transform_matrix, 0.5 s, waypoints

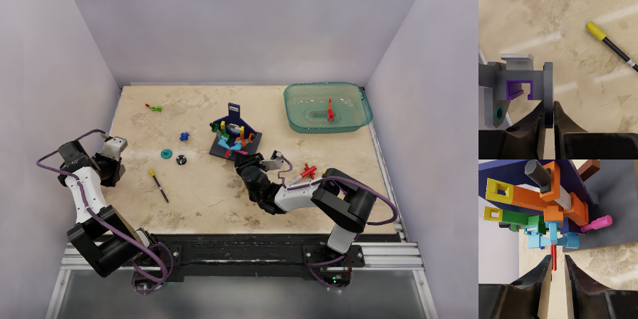R 324 5 113, 96 12 -24, -15 -50 -86, 17. L 242 434 113, 56 -8 -83, -30 -95 -11, 8. Camera -155 12 954, 48 0 -87, 0 -100 0
right matrix: 0.219 -0.149 0.964 0.324 -0.861 -0.495 0.119 0.005 0.460 -0.856 -0.236 0.113; gripper: 0.017
left matrix: 0.776 -0.295 0.557 0.242 -0.306 -0.949 -0.077 0.434 0.551 -0.110 -0.827 0.113; gripper: 0.008

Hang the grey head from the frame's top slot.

right matrix: 0.218 -0.149 0.965 0.324 -0.862 -0.493 0.118 0.005 0.458 -0.857 -0.236 0.113
left matrix: 0.855 -0.494 0.159 0.208 -0.508 -0.860 0.060 0.413 0.107 -0.132 -0.985 0.105; gripper: 0.000
